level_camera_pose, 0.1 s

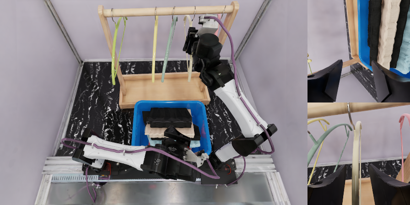R 159 471 580, 0 1 100, 100 10 0, 40. L 72 667 233, 40 50 77, -2 84 -54, 55. Camera 957, -1 87 50, 100 1 0
R540618395500501600600510500040 L518667308540550577498584446055

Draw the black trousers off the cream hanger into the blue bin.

R540613391500502600600508500040 L518667308540550577498584446054
